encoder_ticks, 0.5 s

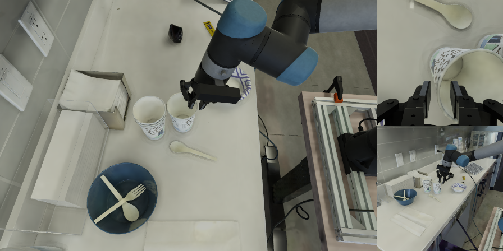R joints -199 -82 106 -128 -84 -115, 591 -30 118, 26 2 -97, 96 12 26, 22. Camera 591 331 685, 3 -46 -89, -100 -7 0
-211,1110,3259,594,1093,742,22

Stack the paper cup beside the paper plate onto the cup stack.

-207,1116,3259,591,1091,744,22
